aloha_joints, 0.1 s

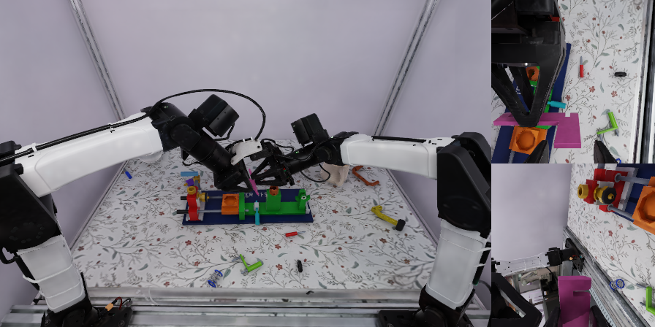R joints 36 107 81 -18 -56 50, 292 -10 216, -16 91 -39, 11 -37 -92, 21. L joints -52 102 101 -55 15 23, 243 17 249, 14 -58 -80, -98 -18 -3, 36. Camera -173 6 660, 77 2 -64, 1 -100 -2
[-0.900, 1.784, 1.767, -0.966, 0.258, 0.402, 0.40, 0.628, 1.863, 1.419, -0.311, -0.984, 0.868, 0.24]

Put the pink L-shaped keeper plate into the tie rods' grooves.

[-0.905, 1.798, 1.756, -0.912, 0.242, 0.385, 0.40, 0.628, 1.863, 1.419, -0.311, -0.984, 0.868, 0.00]
